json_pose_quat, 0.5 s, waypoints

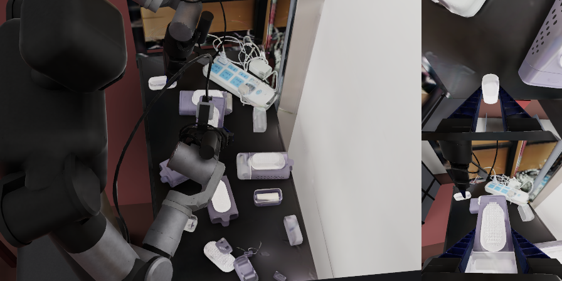R 316 152 111, 21 80 -57, 97 -26 0, 75. L 223 401 20, -21 2 -98, -1 -100 -1, 38. Camera 196 -628 1325, 8 52 -85, 99 -16 0
{"right": {"position": [0.316, 0.152, 0.111], "rotation": [0.284, -0.702, -0.540, -0.368], "gripper": 0.075}, "left": {"position": [0.223, 0.401, 0.020], "rotation": [0.007, -0.995, 0.006, 0.104], "gripper": 0.038}}

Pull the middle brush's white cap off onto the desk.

{"right": {"position": [0.316, 0.151, 0.111], "rotation": [0.283, -0.702, -0.540, -0.368], "gripper": 0.035}, "left": {"position": [0.221, 0.401, 0.019], "rotation": [0.006, -0.994, 0.006, 0.106], "gripper": 0.000}}
